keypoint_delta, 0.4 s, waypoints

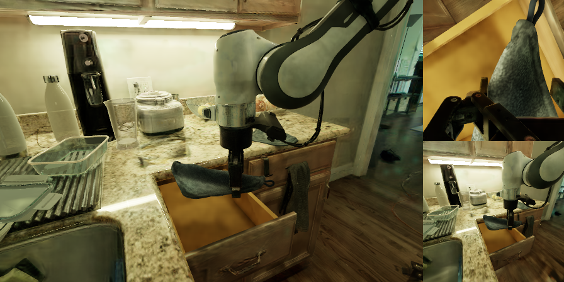R 53 300 449, 2 100 1, -13 1 -99, 73. Camera 314, -1 36 93, 100 3 0

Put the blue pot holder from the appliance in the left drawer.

R487611518506500455496498539
